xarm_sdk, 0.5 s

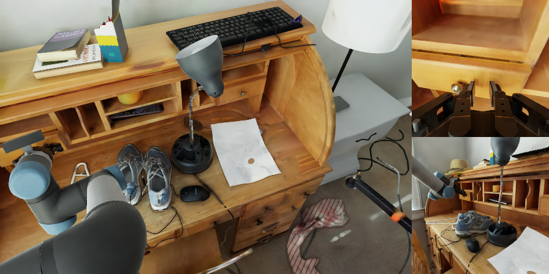R 817 291 211, 83 15 -53, 17 -98 -1, 22. Camera 154 -3 876, 60 -24 -76, -37 -93 1
arm.set_servo_cartesian([816.8, 291.2, 211.3, -179.3, -58.0, 9.5])
arm.set_gripper_position(222)

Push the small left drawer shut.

arm.set_servo_cartesian([814.8, 289.6, 214.3, -179.2, -57.9, 9.4])
arm.set_gripper_position(220)
